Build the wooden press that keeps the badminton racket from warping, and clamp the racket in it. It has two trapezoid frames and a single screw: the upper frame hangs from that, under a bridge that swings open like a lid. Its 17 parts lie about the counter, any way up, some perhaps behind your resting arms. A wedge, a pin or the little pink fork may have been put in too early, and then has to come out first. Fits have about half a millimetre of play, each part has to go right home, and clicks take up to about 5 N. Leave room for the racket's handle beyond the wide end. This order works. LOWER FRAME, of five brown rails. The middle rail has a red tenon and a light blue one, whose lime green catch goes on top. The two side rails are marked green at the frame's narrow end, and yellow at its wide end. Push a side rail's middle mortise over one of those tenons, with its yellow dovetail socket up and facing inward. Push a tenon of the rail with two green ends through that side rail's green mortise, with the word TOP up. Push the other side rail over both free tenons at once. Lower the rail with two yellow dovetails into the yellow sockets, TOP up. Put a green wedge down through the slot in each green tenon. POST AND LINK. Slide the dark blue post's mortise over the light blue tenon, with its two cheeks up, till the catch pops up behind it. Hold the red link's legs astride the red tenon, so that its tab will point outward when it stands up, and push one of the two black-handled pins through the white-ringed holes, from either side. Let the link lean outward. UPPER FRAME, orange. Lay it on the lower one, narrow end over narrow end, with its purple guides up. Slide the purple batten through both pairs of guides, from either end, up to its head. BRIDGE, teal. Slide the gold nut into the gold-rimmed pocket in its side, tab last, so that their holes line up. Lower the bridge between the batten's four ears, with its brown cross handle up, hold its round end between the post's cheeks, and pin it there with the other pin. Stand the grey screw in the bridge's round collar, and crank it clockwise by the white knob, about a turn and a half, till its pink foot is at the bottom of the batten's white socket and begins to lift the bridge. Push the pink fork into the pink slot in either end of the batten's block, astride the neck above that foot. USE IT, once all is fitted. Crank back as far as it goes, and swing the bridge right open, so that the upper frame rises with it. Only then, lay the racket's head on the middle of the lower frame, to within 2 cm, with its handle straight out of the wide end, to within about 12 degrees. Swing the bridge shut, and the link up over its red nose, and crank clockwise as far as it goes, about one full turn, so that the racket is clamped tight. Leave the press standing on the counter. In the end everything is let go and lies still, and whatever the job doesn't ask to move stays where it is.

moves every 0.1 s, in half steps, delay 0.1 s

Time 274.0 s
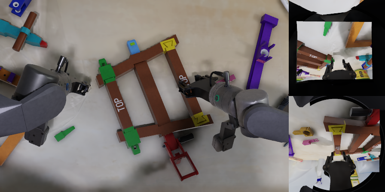C574 R564697309481587546407499463039e651627254 L492697305519592534407506537040e425603232

L441500472492464501500
L440502470490464501500
L439500472490462501500
L439498476492462501500
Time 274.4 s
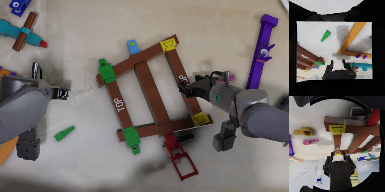C574 R564697309481587546407499463039e651627254 L479697299510595531401507511040e421606222

L439498474494464503500
L439500472492464503500
Re499488506 L441500472492462501500
Re499486506 L439500474492462501500
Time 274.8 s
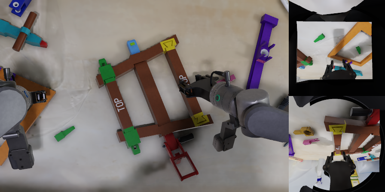C574 R564697309481587546407500463039e651627254 L467697293500596527402505483040e420607214

L437500475492464501500
L441498478492466501500
L450498483494470503500
L459498488496476502500
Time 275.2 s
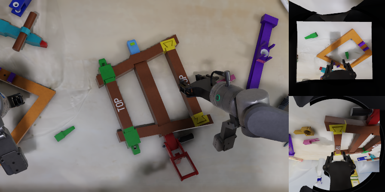C574 R564696309481587546407500463039e651625255 L455697288494598520409503459040e419608208

L477500492498488500500
L481498494498490500500
L481498492498488500500
L477498494498488500500
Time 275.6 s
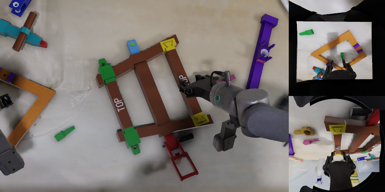C574 R564696309481587546407500463039e651625255 L450697286491598517414501449040e419608206

L481500494498490500500
Re499488506 L485500496498492502500
Re499488506 L487500495498492502500
L487500495498492500500
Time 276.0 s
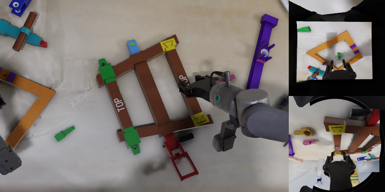C574 R564697309481587546407499463039e651624255 L447697285490598515417500444040e419609205

L487498495498492500500
L490498497
L494498501
hold
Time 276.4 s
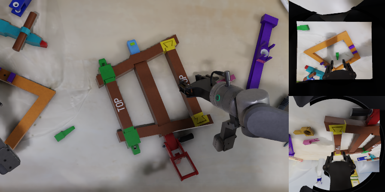C574 R564697309481587546407500463039e651624256 L445697284489598514420499440040e419609204

hold
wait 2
L498520502
L498536502
L498542498498502500500
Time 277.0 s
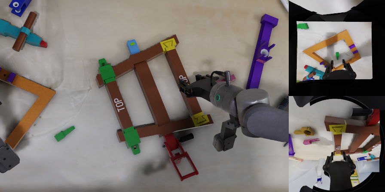C574 R564696309481587546407500463039e651624256 L444699285489598515420500440040e419609205

L500526498
L500520498
L500522500500502500500
L498522498
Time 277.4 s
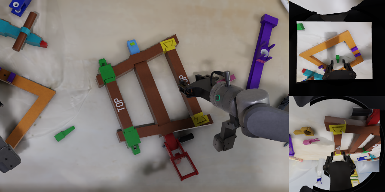C574 R564696309481587546407500463039e651624256 L444704285489598514419500441040e419608207

L500520498
L500518500
L500518500498502500500
L500518498
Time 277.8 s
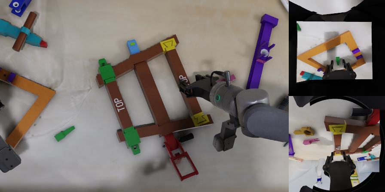C574 R564696309481587546407500463039e651624256 L444708285489598514419500442040e419608209

L500514498
L500508498500502500467
L500502500500502500467
L502502498500500500478
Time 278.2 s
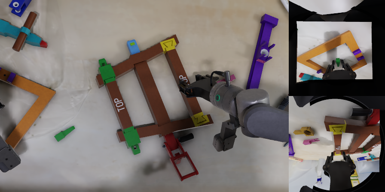C574 R564696309481587546407500463039e651624256 L444709285489598514418499443022e419608210

L502502498500500500493
L502502496500500500493
L502502498500500498493
hold
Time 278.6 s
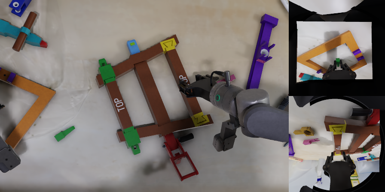C574 R564696309481587546407500463039e651624256 L443710285489598515418499442015e419608210

hold
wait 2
L508466497498498496490
L514430497497496494490
L532434503500490486490
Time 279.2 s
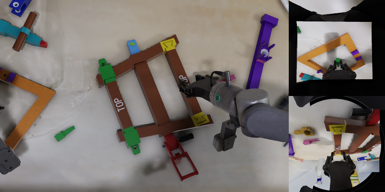C574 R564696309481587546407500463039e651624256 L444706284491599512419499441015e419608209

L548460499497484476490
L554480494493482473490
L554486494493480471490
L556488494493480471490
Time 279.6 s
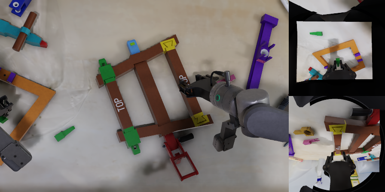C574 R564696309481587546407500463039e651624256 L455699282507599507427510433015e419609206

L556488494495480470490
L554490494493480471490
L553490492493478471490
L555492490491478473490
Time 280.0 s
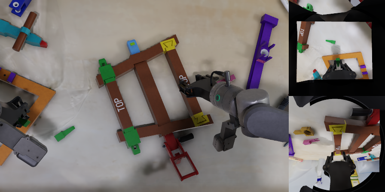C574 R564696309481587546407500463039e651624256 L467697280529596504441521422015e419609205

L557494486491480471490
L559492486493482471490
L557492486491480471490
L559492486491480469490
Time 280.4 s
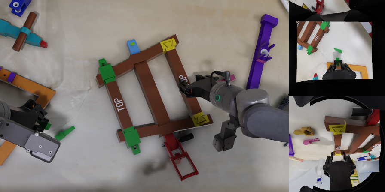C574 R564696309481587546407500463039e651624256 L480695278548588504459527413015e419609204

L559494486491480471490
L559494486491480471490
L559494486491480471490
L559494484491480469490
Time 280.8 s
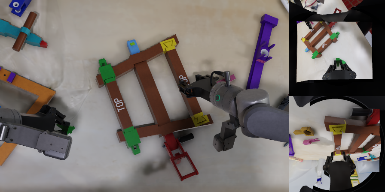C574 R564696309481587546407500463039e651624256 L492693275566575508478528407015e419609202

L559492484491482469490
L559494484489482471490e499492508
L561494483489480471490
L562494479491482469490
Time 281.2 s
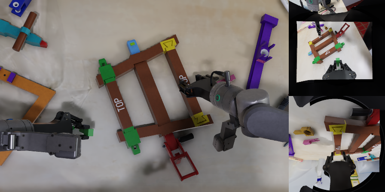C574 R564696309481587546407500463039e651624256 L504691274579560514499525403015e419609203

L560494479491482469490
L560494481489482469490
L562494481489482469490
L562494479489482471490
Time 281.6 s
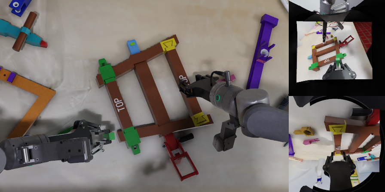C574 R564696309481587546407500463039e651624256 L516688271588541524518517403015e419609206

L560494479489484471490
L538496484494490483490
L531502487494492485490
L533498490494490483490
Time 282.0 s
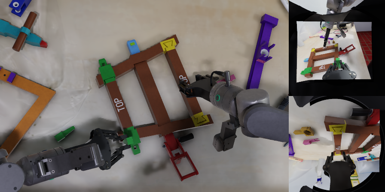C574 R564696309481587546407500463039e651624256 L526687269591527531530508405015e420611214

L535504488492492485490e507528523
L521504492495494490490e503522506
L510510495497496494490
L504516498
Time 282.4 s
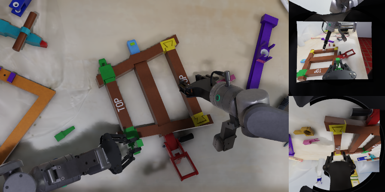C574 R564696309481587546407500463039e651624256 L531687267591520536536502407015e421615218

L504518500
L504516500500498498490
L504516500
L504516498
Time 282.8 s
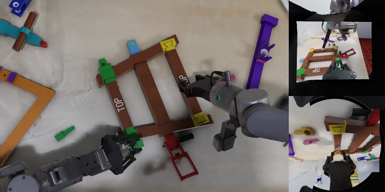C574 R564696309481587546407500463039e651624256 L532690267591519537537501407015e422617221

L502514500500500498490
L500508500
L500504500
hold
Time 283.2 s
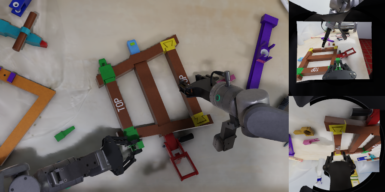C574 R564696309481587546407500463039e651624256 L533692267591518537537500407015e423619223

hold
L500510500498500502490
L498520500498500504490
L498520500498500504490
L496512504
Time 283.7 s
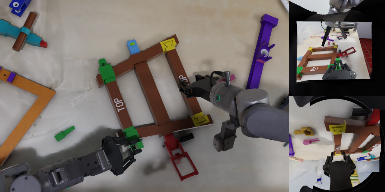C574 R564696309481587546407500463039e651624256 L532694267591520537537500407015e423620224

L497506508
L497508506
L500510504
L498512502
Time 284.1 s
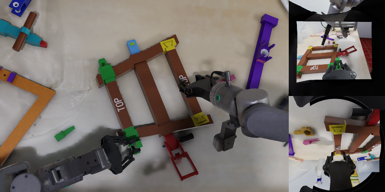C574 R564696309481587546407500463039e651624256 L532696268591520536537500407015e423620225

L498512502
L498508502
L498506502
hold
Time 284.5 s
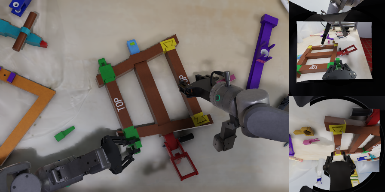C574 R564696309481587546407500463039e651624256 L532698267591520536537500407015e424621226

hold
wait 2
L500504498
L502506496
L502510496
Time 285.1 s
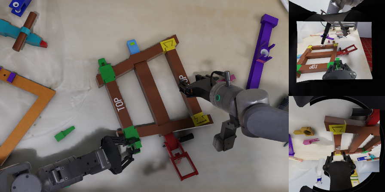C574 R564696309481587546407500463039e651624256 L532698267591520537537500407015e424622226

L502512498
L502510498
L500510498
L500512500
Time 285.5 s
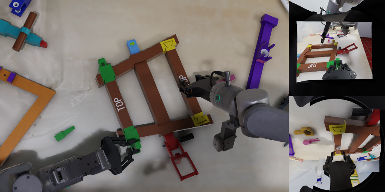C574 R564696309481587546407500463039e651624256 L532700267591520537537500407015e425623227

L500510500
L498510500
L498510498
L498508498
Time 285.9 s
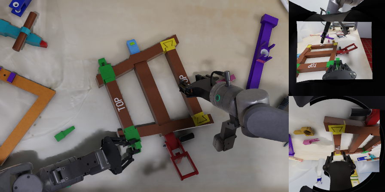C574 R564696309481587546407500463039e651624256 L533700267591519537537500407015e425624228

L498508498
L498508498
L498508498
L498508498
L498508498
L498508498
L498508498
L498508498
L498508498
L498506500498500502515
L500502500500500500515
L500500500500500500512
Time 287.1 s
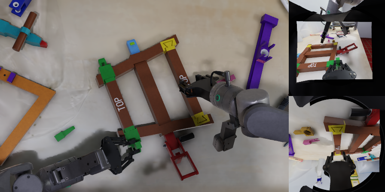C574 R564696309481587546407500463039e651624256 L532701267591520537537500407022e425624228

L502496500
L485474494
L470452487
L449454489498496502500
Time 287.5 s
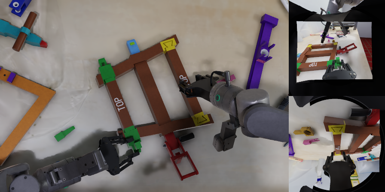C574 R564696309481587546407500463039e651624256 L530699267591520536537500407029e424621225

L437464495497494506500
L438474499497492508500
L438486505497490508500
L434498507495488511500
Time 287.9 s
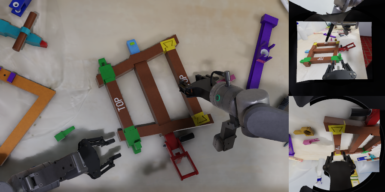C574 R564696309481587546407500463039e651624256 L518693265588526540541499409029e420612211

L429504510493488513500
L453500509495492509500
L453500509497492508506
L441502508495490511506
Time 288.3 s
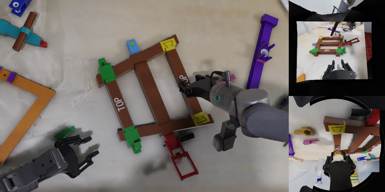C574 R564696309481587546407500463039e651624256 L505695267583535545548499412029e419606200

L431506509493488513500
L449504510497492510500e504478481
L459502508499494508500e503480492
L462504504497494506500
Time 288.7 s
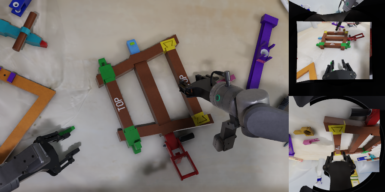C574 R564696309481587546407500463039e651624256 L494696268576543549554500416034e420602194

L464504504495494507500
L472502503497496506500
L478498502498496504500
L482498504
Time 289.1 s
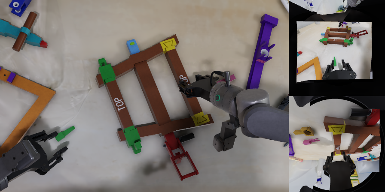C574 R564696309481587546407500463039e651624256 L487698269572548550557500418034e421600192

L484500504498498502500
L486500503
L488498503500498502500
L486498503500498502500
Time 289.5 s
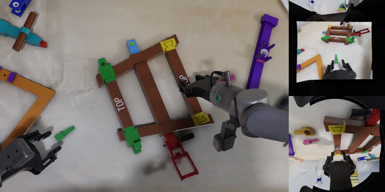C574 R564696309481587546407500463039e651624256 L484698269570550551559500419034e421599191

L490496503
L496496502
L502496502
L502496502
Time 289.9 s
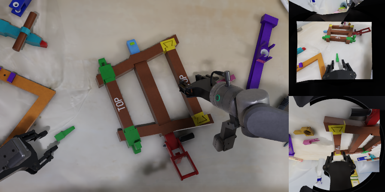C574 R564696309481587546407500463039e651624256 L482698270570550551559500420034e421599190

L502496502
L502496502
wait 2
L509516507
L515530510
L517536508
L508522503
L506518501
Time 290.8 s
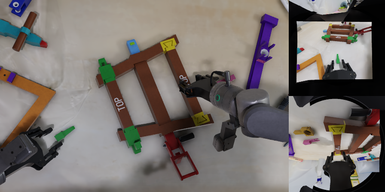C574 R564696309481587546407500463039e651624256 L484702272570550552559500419034e420602195

L506520503
L508520503
L506518501
L504518502
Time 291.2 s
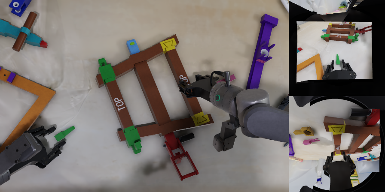C574 R564696309481587546407500463039e651624256 L486705273570550552559500419034e420604199

L506518501
L506516501
L504512500
L500508500498500502473
